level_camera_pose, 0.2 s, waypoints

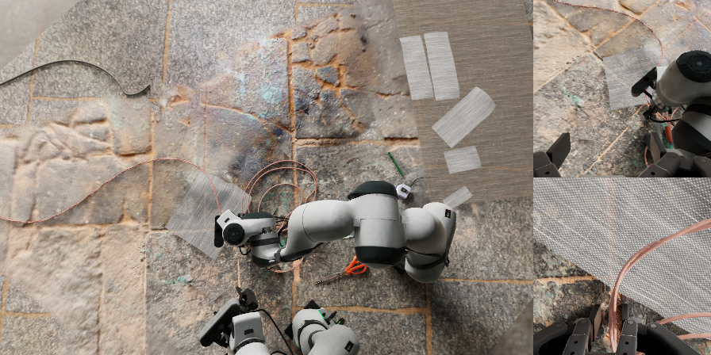R -97 1318 -46, 0 100 1, 0 -1 100, 28. L -109 926 -235, -34 87 35, 69 -2 73, 89. Camera 1329, 0 99 13, 100 0 0
R476829239500600501500499600028 L473732191466587535569498573089

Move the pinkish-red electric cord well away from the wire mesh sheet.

R476830239500600501500499600000
